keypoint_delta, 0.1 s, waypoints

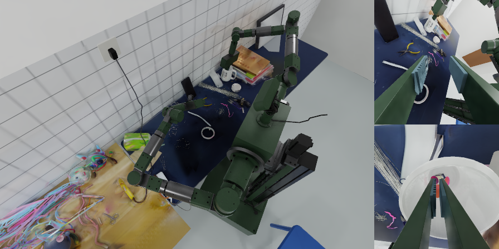R 300 1081 1160, -6 100 -5, 72 8 69, 5. L 75 911 723, 62 50 61, 75 -61 -26, 36. Camera 1162, 0 85 53, 100 0 0

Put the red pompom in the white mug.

R501518501501499499493499492 L500500500503497499497502501
